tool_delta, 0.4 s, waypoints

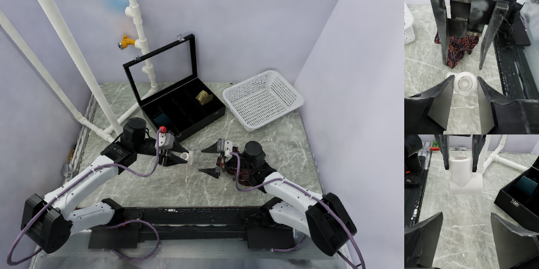R 15 779 341, -99 6 12, 11 -12 99, 72. L -51 729 335, 98 21 -5, -6 2 -100, 34. Camera 969, 1 86 50, 100 -2 0

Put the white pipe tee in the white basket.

R517503527499508496500 L501499498500503499466
